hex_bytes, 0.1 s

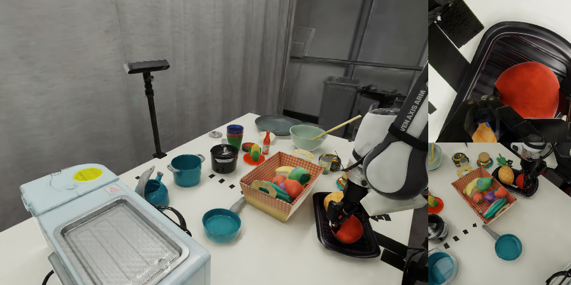R 375 518 490, 0 100 0, -98 0 -19, 68. Camera 563, 0 46 89, 100 -1 0

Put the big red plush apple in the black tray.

8008008008008008009D4
